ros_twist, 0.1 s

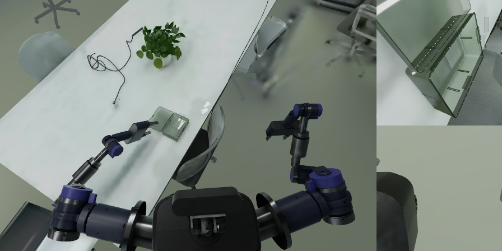R 421 -470 117, 2 -1 -100, -1 -100 1, 90. L 548 244 92, 51 -62 -60, 23 -58 79, 89. Camera -91 33 1286, 47 0 -88, -5 -100 -2

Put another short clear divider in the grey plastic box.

right_twist: {linear: {x: 0.000, y: 0.000, z: 0.000}, angular: {x: 0.00, y: 0.00, z: 0.00}}
right_gripper: {position: 0.090}
left_twist: {linear: {x: -0.009, y: 0.000, z: -0.006}, angular: {x: -0.02, y: 0.01, z: -0.01}}
left_gripper: {position: 0.090}
